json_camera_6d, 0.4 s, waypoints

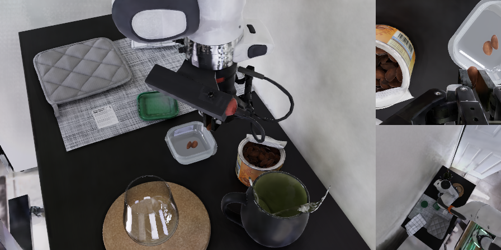R 45 -6 731, 4 63 78, -83 -41 38, 10. Camera 621, 0 -68 -73
{"arm": {"position": [0.045, -0.006, 0.731], "rotation": [-0.558, 0.658, -0.505, -0.829, -0.414, 0.376], "gripper": 0.010}}

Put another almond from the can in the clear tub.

{"arm": {"position": [0.003, 0.012, 0.771], "rotation": [-0.576, 0.644, -0.503, -0.816, -0.419, 0.399], "gripper": 0.000}}
